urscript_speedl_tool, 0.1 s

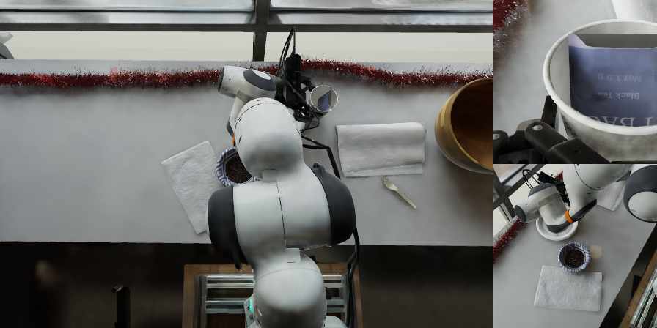R 238 843 365, 90 43 -1, -2 1 -100, 80. Camera 940, 0 98 19, 100 0 0

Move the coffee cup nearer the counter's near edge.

speedl(in_tool([-0.004, 0.140, -0.033, 0.00, 0.00, 0.00]), a=5)
rq_move(24)
